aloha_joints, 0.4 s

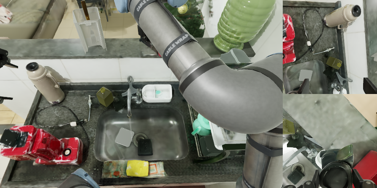R joints -66 -122 -55 -89 91 -22, 726 -86 418, 7 6 -100, 72 -70 1, 56. L joints -45 -53 -111 -87 71 -42, 367 323 536, 46 -1 -89, 88 -11 45, 87. Camera 83 -30 901, 55 -2 -84, -3 -100 1
[-0.791, -0.918, -1.939, -1.514, 1.235, -0.741, 0.99, -1.157, -2.131, -0.956, -1.546, 1.597, -0.387, 0.63]

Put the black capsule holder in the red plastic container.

[-0.791, -0.918, -1.939, -1.514, 1.235, -0.741, 1.00, -1.153, -2.079, -0.972, -1.529, 1.593, -0.166, 0.17]
